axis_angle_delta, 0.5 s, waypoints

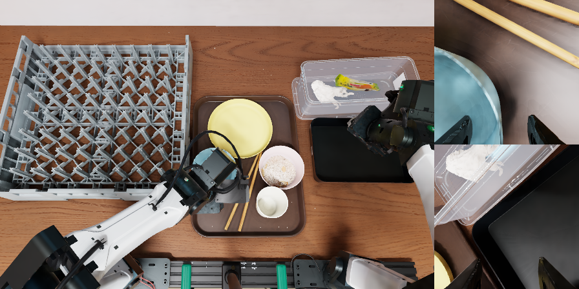R 336 -304 146, 48 2 -88, -56 -77 -32, 40. L 199 43 43, 18 -22 -96, -98 -5 -18, 41. Camera 63 33 793, 33 0 -94, 1 -100 0

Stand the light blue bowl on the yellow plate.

right position: -10.3 7.1 -0.2; rotation: -0.19 -0.22 0.96 41.3; gripper: 4.0
left position: -0.1 -0.1 0.0; rotation: -0.61 0.73 -0.29 0.3; gripper: 4.0
